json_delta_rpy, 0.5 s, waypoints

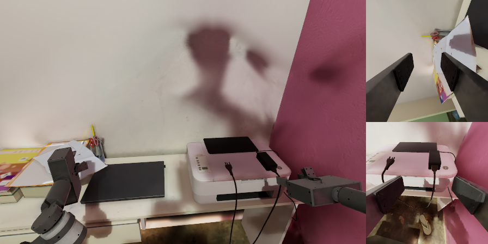R 603 -376 217, 85 16 -50, 18 -98 -1, 76. L 669 410 243, 91 37 -17, -16 -7 -99, 42. Base. Camera 142 0 656, 90 0 -43, 0 -100 1

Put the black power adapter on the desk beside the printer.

{"right": {"position": {"x": 0.0, "y": 0.0, "z": -0.2}, "rotation": {"roll": 0.1, "pitch": 0.1, "yaw": 0.1}, "grip": 0.88}, "left": {"position": {"x": -0.1, "y": 0.3, "z": 0.0}, "grip": 0.46}, "base": {"forward": 23.6, "left": 8.5, "turn_left": -0.8}}
